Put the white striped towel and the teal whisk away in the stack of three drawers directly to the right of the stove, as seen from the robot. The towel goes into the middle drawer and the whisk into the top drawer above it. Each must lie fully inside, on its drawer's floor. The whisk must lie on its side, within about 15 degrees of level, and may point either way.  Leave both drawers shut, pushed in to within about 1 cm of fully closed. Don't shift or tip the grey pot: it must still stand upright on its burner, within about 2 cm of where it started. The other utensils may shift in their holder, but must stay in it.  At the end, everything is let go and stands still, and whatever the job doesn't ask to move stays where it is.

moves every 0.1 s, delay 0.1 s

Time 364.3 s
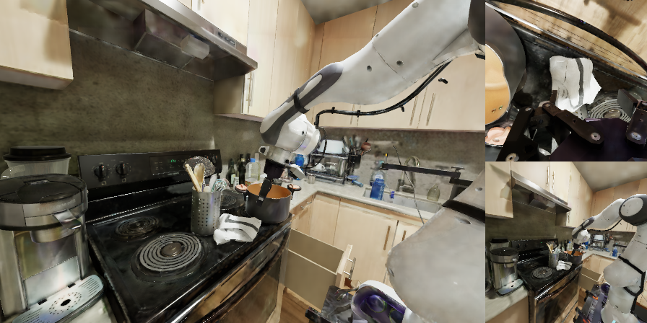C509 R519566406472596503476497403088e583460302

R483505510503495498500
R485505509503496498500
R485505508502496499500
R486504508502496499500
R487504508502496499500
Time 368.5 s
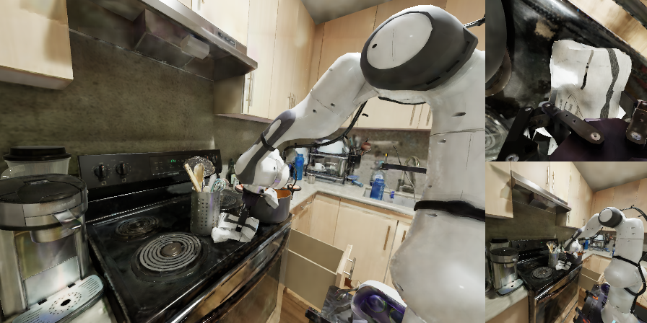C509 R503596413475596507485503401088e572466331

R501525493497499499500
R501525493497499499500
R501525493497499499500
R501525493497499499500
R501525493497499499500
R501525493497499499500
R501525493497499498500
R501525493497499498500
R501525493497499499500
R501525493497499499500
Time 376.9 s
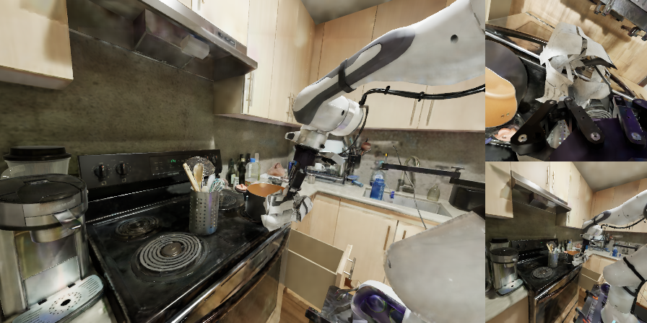C509 R547550392475597502480497402044e592465277

R550492476498502497490e510514469
R550495482497502497490e508510478
R551498487497502497490
R545500490497501497490
R546503496496502496490
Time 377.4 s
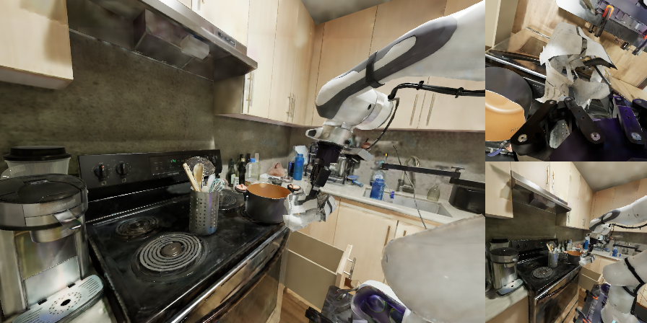C509 R563547389477597501476495403044e593468271

R546503501495502495490
R544503503494502495490
R543505511493502495490
R543508516492502495490
R544510521492502494490
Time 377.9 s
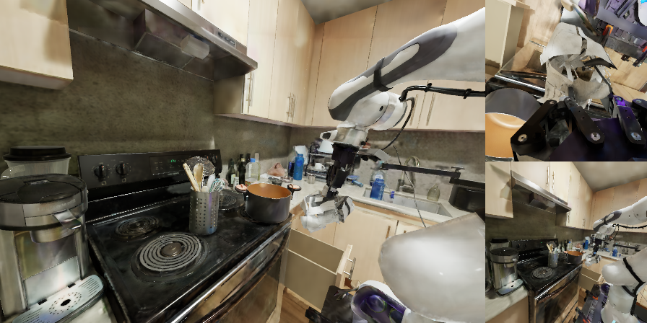C509 R578548391481598499471494404044e592466274

R544512524491503494490
R544512526491503494490
R544513527491503494490
R533509520493501495490
R532511520493501496490
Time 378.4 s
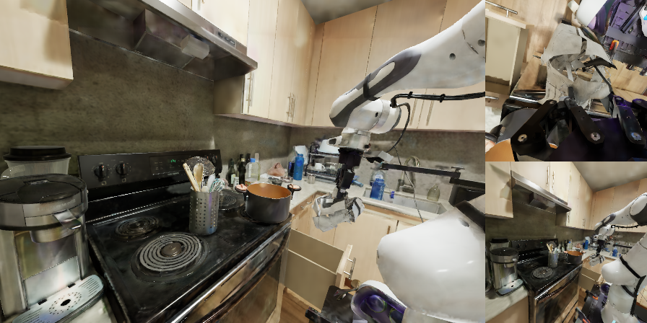C509 R592553400486599493466489407043e591462288

R532512522493501496490
R536513525493502495490
R537517528493502495490
R537520531494502496490
R535522531494502496490
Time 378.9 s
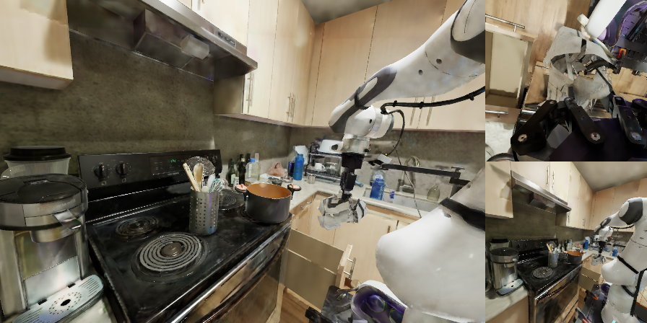C509 R603558409489599488461485409043e591461304

R534524533495502496490
R532526535496502496490
R530526536497502497490
R527528536498502498490
R524529537
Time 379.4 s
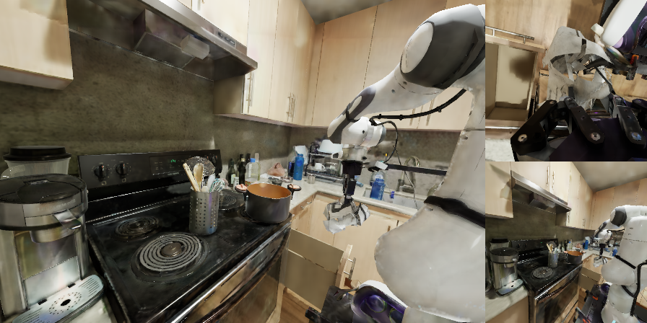C509 R614567421491598484457482411043e592463322

R521530537499502499490
R518532537
R516533537500502501490
R515534537
R512524528
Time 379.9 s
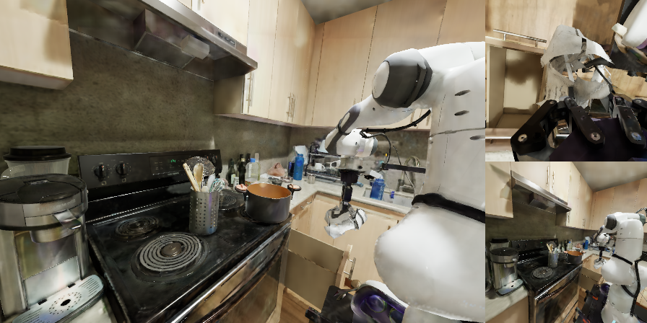C509 R621580434491598483455481413043e593469339

R511525528501501501490
R509526530502501501490
R510529533503501501490
R508524526
R508526528502500501490
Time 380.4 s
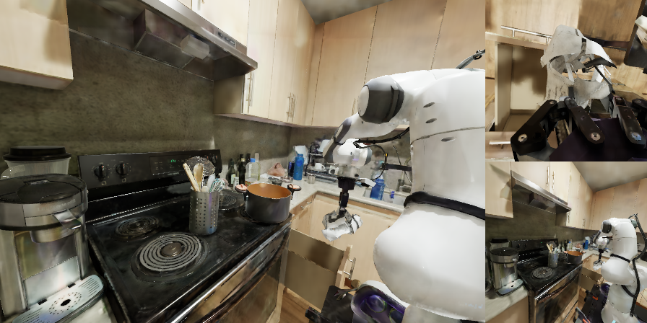C509 R624591443490598485453482414043e595476351

R508528530502501502490
R508531534502501502490
R507525528e502525527
R507527529
R507529531502501501490
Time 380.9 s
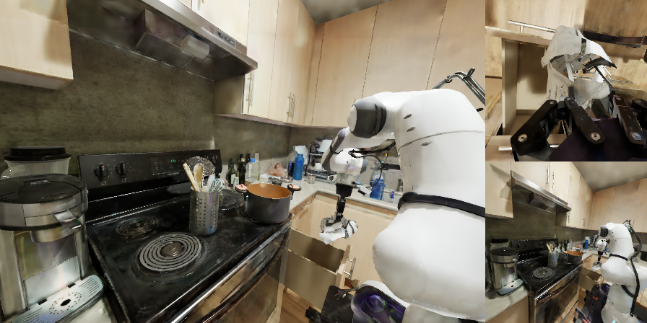C509 R627600451488598486452482414043e596483360

R508532535
R508525528
R507528527502500501490
R506530528
R505533530503501502490
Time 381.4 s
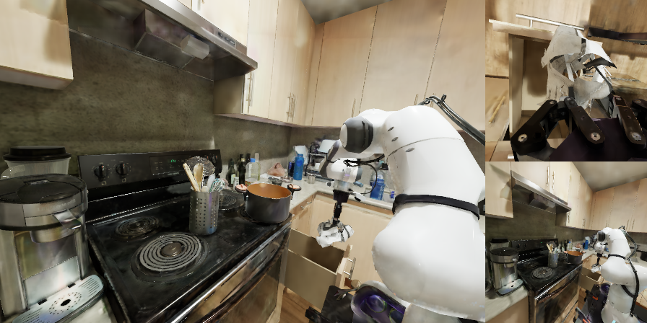C509 R629611460487598487451482415043e598494369

R504538530502501502490
R503542530502501502490
R502542529502500502490
R500543527502500502490
R498544526502500503490
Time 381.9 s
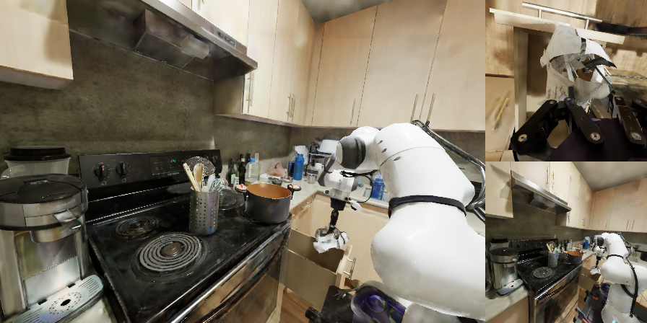C509 R630626468484598488450482415043e601507376

R498541524502500503490
R496542522502500503490
R495543520502500502490
R494543519502500502490
R493544518502500502490
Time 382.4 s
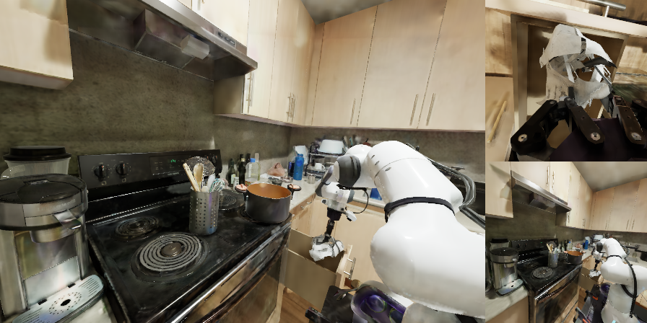C509 R629645473481597489450480415043e604524382

R492545517502500502490
R493543516503500502490
R493544516
R494545515503501500490
R494539514503501499490
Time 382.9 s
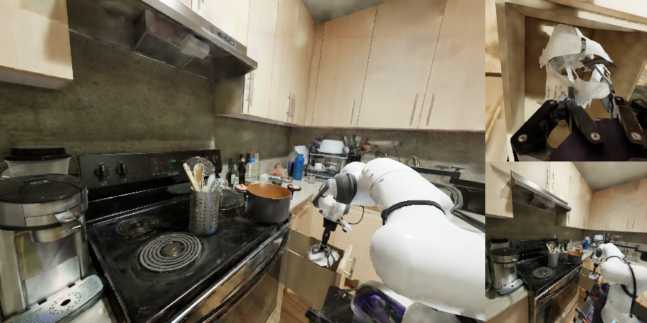C509 R626662475478597489451480415043e605540383

R495540513503501497490
R495541511503501495490
R496531510503501495490
R496533508503501492490
R496534506503501489490
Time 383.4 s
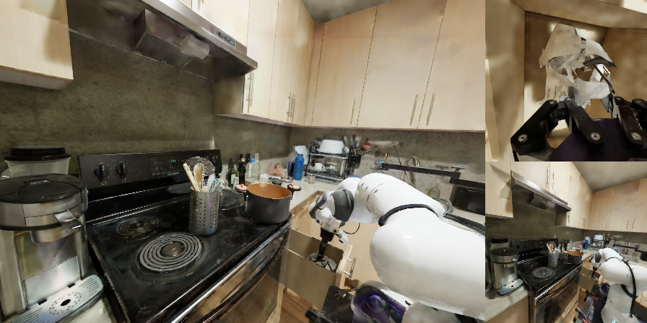C509 R625676476480598492451483415043e605552383

R498525506503500490490
R499525503502500489490
R501523502502500488490
R503522502502500488490
R503515502501500490490
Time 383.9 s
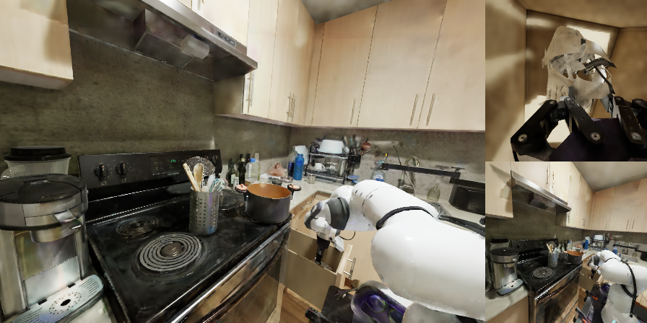C509 R623687476488599495450490414043e601558382

R503513502501500491490
R504510503501500491490
R504509504501500492490
R503509504501500492490e497508498
R502509504501500492490e497508498
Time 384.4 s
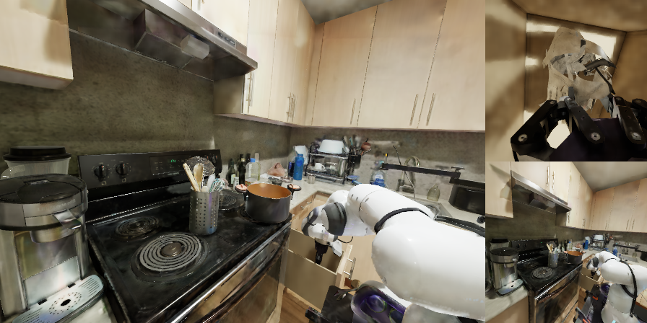C509 R624693474495600496450494414043e599562382

R501508504502500493490
R500508505502500495490
R501506504502500495490
R501504505502501496532
R500501505501501496532
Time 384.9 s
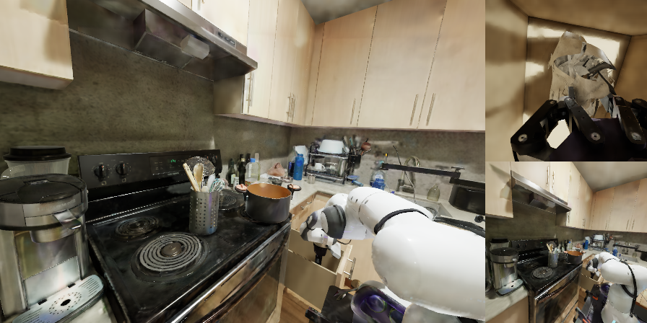C509 R624697474500600497450497413043e599565381

R499499505501501497532
R499498506501500497525
R499498505501500497516
R499498504501500497507
R499499503
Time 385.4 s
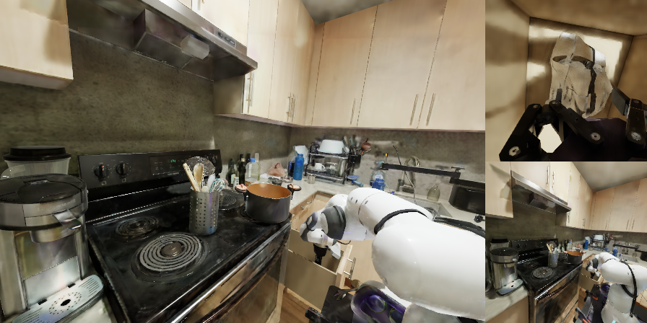C509 R624697475501600498450498414075e599565381

R499500502
hold
hold
hold
hold
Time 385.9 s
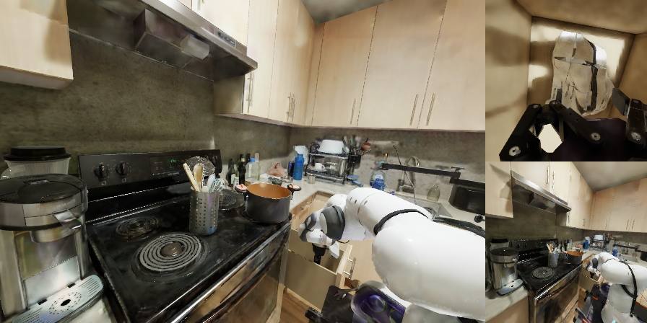C509 R624697475502600498450500414075e599564381

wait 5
R501480502498500505500
R501460505497501511500
R501442506495501516500
R499428505494501521500
R499421502494502522500
R497420498495503521500
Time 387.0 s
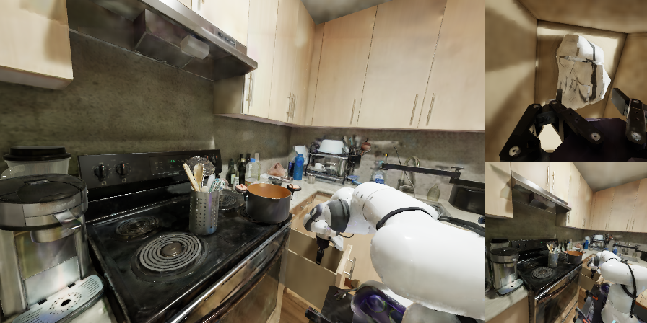C509 R628681479491599495447491416075e604557382

R498421491495506519500
R498422484496507518500
R500424477496510516500
R502424471496512515500
R504431466496514515467
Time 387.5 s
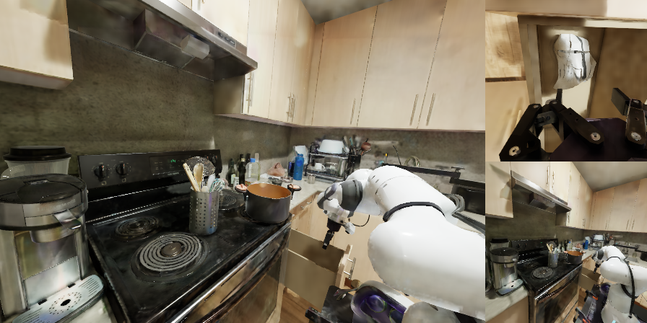C509 R635656479476597496438482424075e612540381

R504437463496516515467
R504451460496519516470
R504462459496521517480
R504473459497523518489
R505480460497523518500
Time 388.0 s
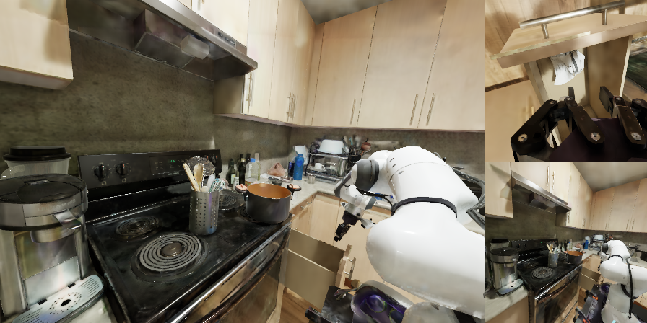C509 R644642471464593501426472439042e619524377

R506483462498524518500
R507483465498524518500e525470475
R507482467499524518500e525472474
R508481469499524517500
R509481470500525517500
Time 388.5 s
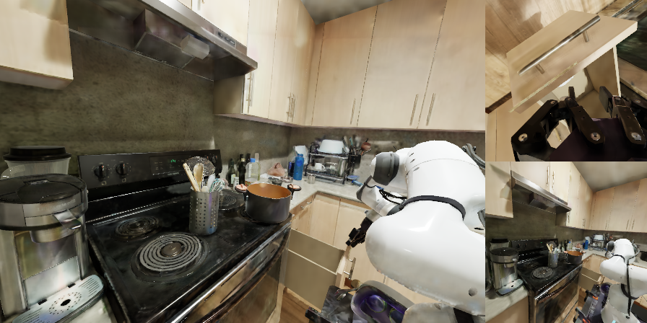C509 R655641458451586512417457465042e628518370

R509481471500525516500
R507484473500525516500
R506486475500524516500
R502492479500524517500
R499497483500524517500
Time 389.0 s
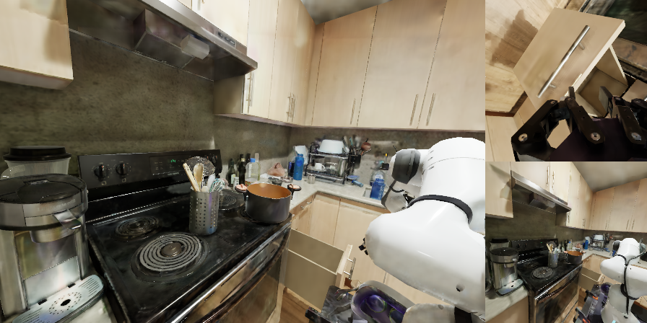C509 R665640448443577529418443493042e637515362

R495504488500524517500
R493511493501524517500
R490521499501524517500
R487529502501524518500
R485535506502524518500
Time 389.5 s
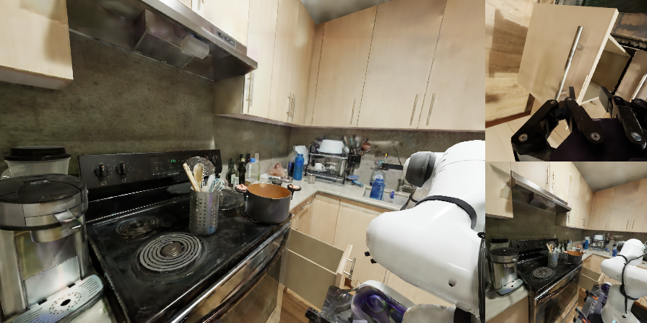C509 R667646442441567546432428517042e643518357

R485538508502524518500
R485536511502521516500
R485533514502519515500
R484524522502513510500
R483518529502509507500
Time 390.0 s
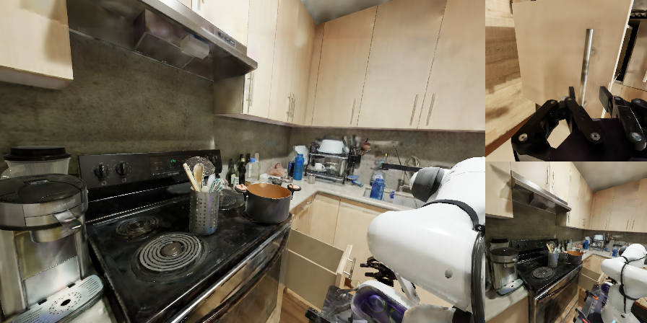C509 R663662442443556561454418533042e648529356

R484510530502505504500
R485506530502503502500
R488503525502502501500
R490501521
R492500517
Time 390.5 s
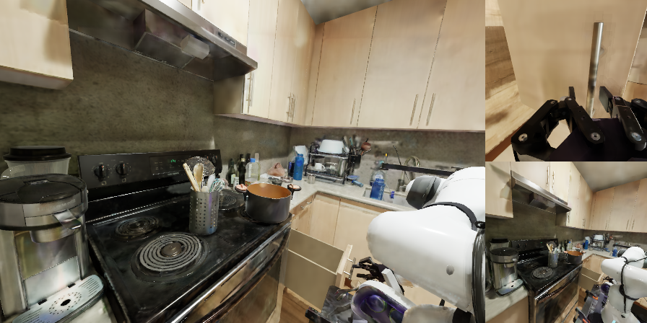C509 R658669449444554563458416534042e648536357

R493499515
R493498513
R493498513
R493497512502502501460
R494496511502502501460
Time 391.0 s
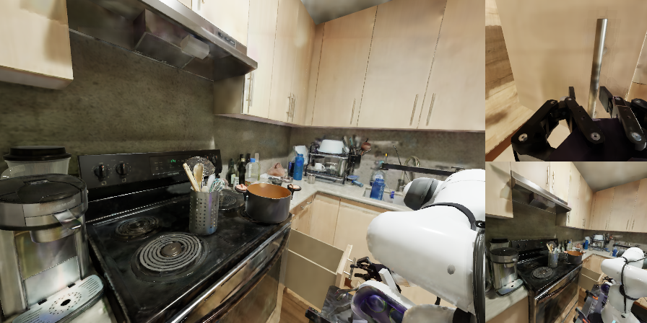C509 R657670450444553564458416534039e647538358

R494495511502501501460
R495496509501501501470
R497499505500501500479
R499502502500501499487
R499502502500501499487
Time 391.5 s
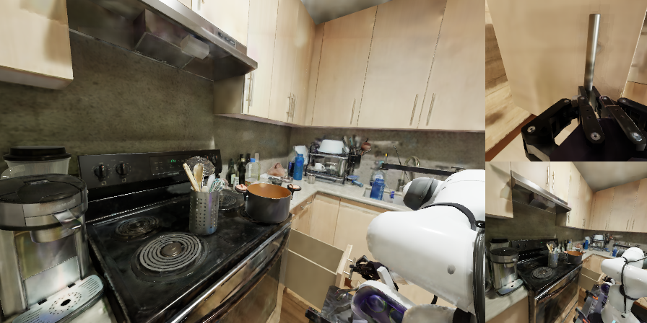C509 R656668453444552565459415533013e647538359

R499502502500501499487
R499502502
R499502502
R499502502
R499502502
R488501510
R477499519
R466499528
R456499536
R451499540
R459499533
R460499532
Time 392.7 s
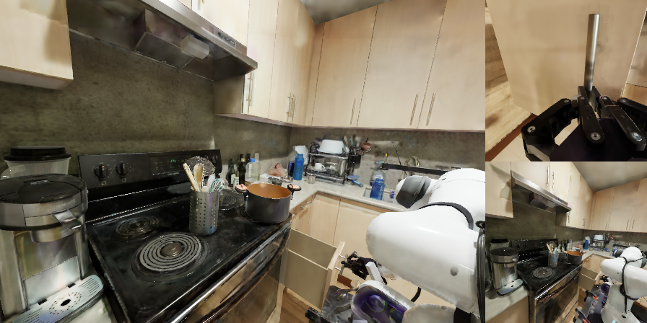C509 R647668460444552565460415534013e643538362

R462499531
R460499532
R467499526
R463499529
R460499531
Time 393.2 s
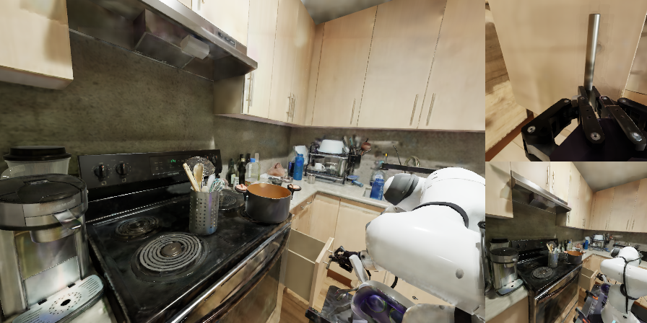C509 R635668470446553565459416534013e637539367

R456499535
R462499530
R459499532
R457499533
R455499535
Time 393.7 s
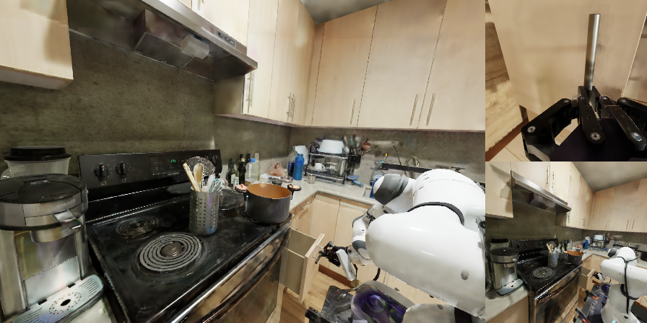C509 R625668479446553565458416534013e633541371

R462499529
R460499531
R458499532
R454499535
R461499529
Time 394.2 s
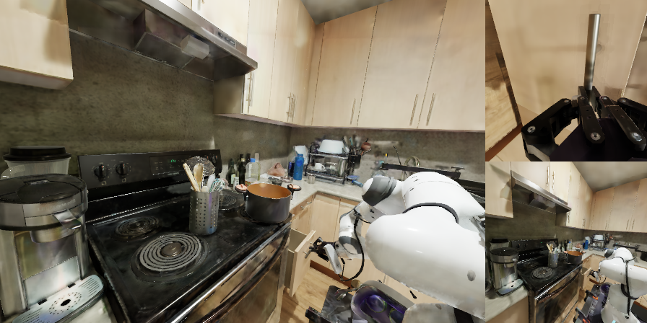C509 R614668488446553565458416534013e626544375

R459499531
R457499532
R454499535
R461499529
R458499531
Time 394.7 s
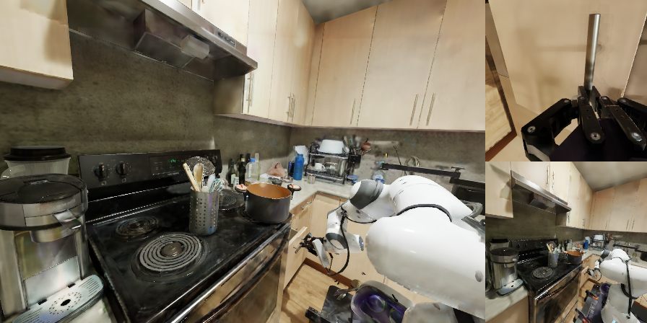C509 R603668497446553565458416534013e618549379

R458499531
R461499528
R462499527
R465498524
R469498521
